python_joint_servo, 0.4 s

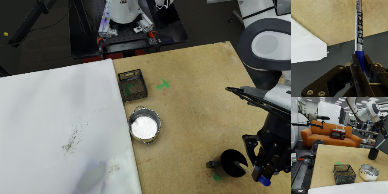R joints 35 47 -24 -77 -26 148 67, 833 194 252, 60 -30 -74, 45 89 0, 16. Camera 820 -67 701, -46 10 -88, 21 98 0
arm.servo_j([0.608, 0.818, -0.413, -1.342, -0.450, 2.585, 1.169])
arm.gripper.move(0.016)

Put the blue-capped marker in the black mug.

arm.servo_j([0.633, 0.872, -0.438, -1.376, -0.472, 2.655, 1.239])
arm.gripper.move(0.000)
